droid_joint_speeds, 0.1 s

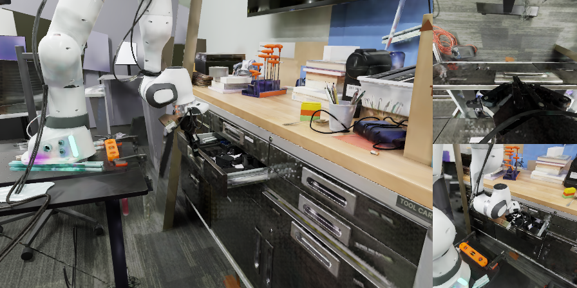R joints 4 27 0 -154 2 194 -1, 430 34 -169, 19 2 -98, -6 100 1, 0. Camera 135 -1100 257, 30 90 -31, 95 -32 0

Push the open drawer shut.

[-0.03, 0.20, 0.03, 0.24, 0.01, 0.24, 0.03, 1.00]
